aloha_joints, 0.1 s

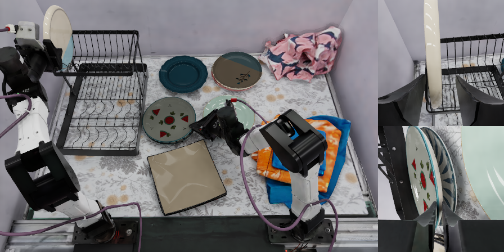R joints 35 116 48 40 -6 74, 371 22 46, 66 59 -46, -18 -47 -86, 7. L joints 27 91 76 10 31 6, 475 453 337, 100 -6 -7, -7 -100 -5, 43. Camera -185 18 964, 52 2 -86, 0 -100 -2
[0.463, 1.580, 1.324, 0.170, 0.540, 0.097, 0.46, 0.615, 2.017, 0.838, 0.695, -0.105, 1.298, 0.07]

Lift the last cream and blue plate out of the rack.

[0.461, 1.591, 1.330, 0.177, 0.523, 0.093, 0.26, 0.618, 2.033, 0.835, 0.699, -0.083, 1.283, 0.23]
